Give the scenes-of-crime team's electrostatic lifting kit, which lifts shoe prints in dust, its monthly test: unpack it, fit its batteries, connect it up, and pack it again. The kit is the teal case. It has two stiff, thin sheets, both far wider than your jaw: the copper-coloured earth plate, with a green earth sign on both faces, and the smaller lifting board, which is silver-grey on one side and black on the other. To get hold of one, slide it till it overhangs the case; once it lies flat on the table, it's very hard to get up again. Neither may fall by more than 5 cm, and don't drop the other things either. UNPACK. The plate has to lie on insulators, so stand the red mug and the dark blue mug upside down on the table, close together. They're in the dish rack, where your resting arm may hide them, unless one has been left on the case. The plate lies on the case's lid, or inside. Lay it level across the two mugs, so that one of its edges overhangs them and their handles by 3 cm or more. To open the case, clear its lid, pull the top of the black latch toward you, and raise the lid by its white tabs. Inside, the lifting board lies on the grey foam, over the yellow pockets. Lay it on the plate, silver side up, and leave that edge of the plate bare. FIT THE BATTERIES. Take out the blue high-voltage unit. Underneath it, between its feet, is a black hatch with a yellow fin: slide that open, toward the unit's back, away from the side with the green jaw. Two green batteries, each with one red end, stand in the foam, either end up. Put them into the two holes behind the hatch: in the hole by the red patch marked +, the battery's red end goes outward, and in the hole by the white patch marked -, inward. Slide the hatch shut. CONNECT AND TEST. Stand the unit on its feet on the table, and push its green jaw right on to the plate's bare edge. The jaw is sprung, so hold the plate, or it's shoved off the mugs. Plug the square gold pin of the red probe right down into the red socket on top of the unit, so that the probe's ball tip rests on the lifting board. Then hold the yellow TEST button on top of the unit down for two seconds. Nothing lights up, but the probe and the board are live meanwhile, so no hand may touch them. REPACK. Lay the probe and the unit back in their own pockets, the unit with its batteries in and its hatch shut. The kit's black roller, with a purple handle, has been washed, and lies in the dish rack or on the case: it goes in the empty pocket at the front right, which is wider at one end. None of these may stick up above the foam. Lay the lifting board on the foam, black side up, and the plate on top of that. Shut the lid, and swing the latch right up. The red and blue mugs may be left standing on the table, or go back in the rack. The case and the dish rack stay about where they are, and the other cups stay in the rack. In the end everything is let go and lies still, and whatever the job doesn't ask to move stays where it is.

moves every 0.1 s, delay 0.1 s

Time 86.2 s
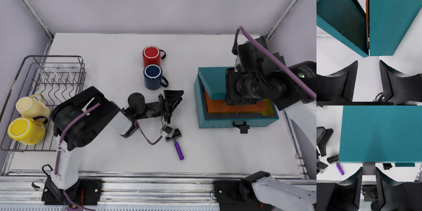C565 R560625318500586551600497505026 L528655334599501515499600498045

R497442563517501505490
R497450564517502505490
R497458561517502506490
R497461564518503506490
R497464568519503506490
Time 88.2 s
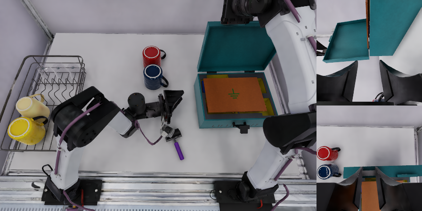C565 R559602378500559580600499501026 L528655334599501515499600498045

R497504523505497502490
R497504522505497502490
R497504522505497502490
R497503521504497502490
R497503519504497502490
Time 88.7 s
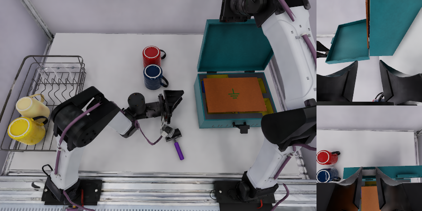C565 R559603382500557582600499501026 L528655334599501515499600498045

R497502516503497502490
R497501513503497502490
R497501511503497502490
R497501510503497502490
R497501510503497502490
R497501510502497502490
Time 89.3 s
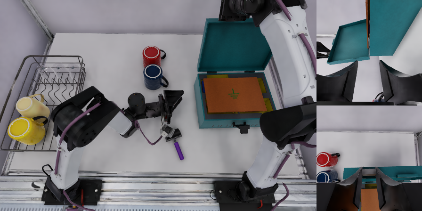C565 R559604384500556583600499501026 L528655334599501515499600498045

R497500509502497502490
R498499506502498501490
R498498501
R498497499
R498497499
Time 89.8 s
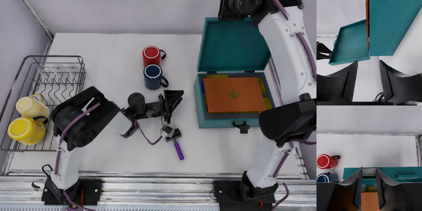C565 R559605387499555584600499502026 L528655334599501515499600498045

R498497499
R498497499
R498497499
R498497499
R498497499
R498497499
R498498499
R498498499500499501531
R498498499500499501531
R498498499500499501526
R497500497
R497500497
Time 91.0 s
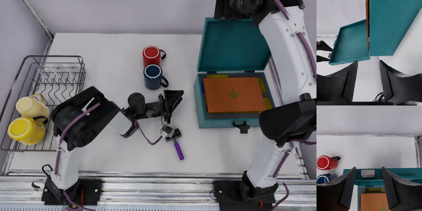C565 R559604387499554584600499502056 L528655334599501515499600498045

R497500497
R497500497
R498500497
R499500497
R500500497
R500500497
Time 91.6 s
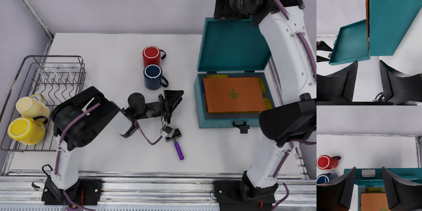C565 R559604387498554584600500503056 L528655334599501515499600498045

R500499498
hold
R500498499
R500498500
R500497500
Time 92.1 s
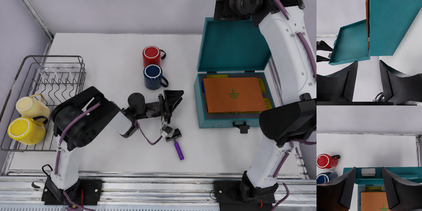C565 R559605387498555583600500503056 L528655334599501515499600498045

R500497500
R500497500
R500497500
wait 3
R500486486502499500500 L502501498499505500500
R501472473504498500500 L503501496499510500500
R524481459497494497500 L501501500499513500500
R547492450491490493500 L499500507500514500500
R564518445482488492500 L499502507499510500500
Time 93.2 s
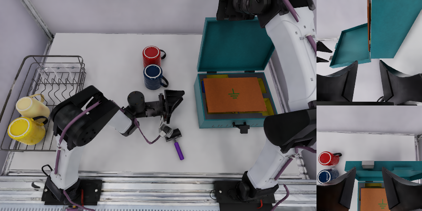C565 R561600381496555584600500505056 L529654334600500509500600499045

R573545445474489491500 L500504502499508501500
R561569442468489495460 L503506495498506501500
R548578440465488499460 L504506494498505501500
R537576441467491504472 L504505496498504501500
R530567444471493507500 L503505497498503501500
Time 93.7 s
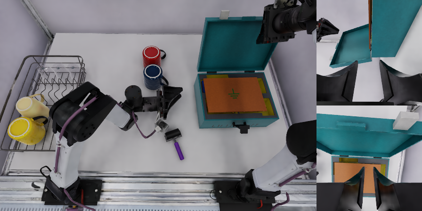C565 R589615362496577564599497510017 L527654336600500504500600499045

R524559451475496508500 L503504498
R520555456477498508500 L502503499
R515550463480499508500
R513551467480500509500
R510552471480501509500
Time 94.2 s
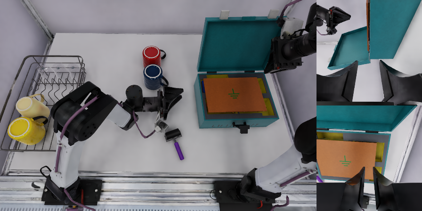C565 R601633347490590542599508508016 L528655335600500501500600498045

R509554473480501509500
R502542479484500508500
R497528483489498506500
R494516487493498505500
R493512488494497504500
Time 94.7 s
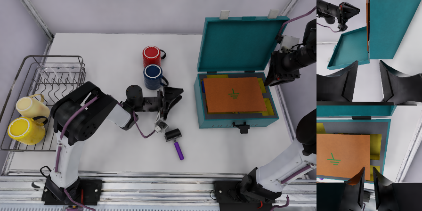C565 R605645342486595529599514503016 L528655335600500501500600498045

R494512488494498504500
R494512488494498504500
R495511489495498503500
R496507492496499502500
R498504496
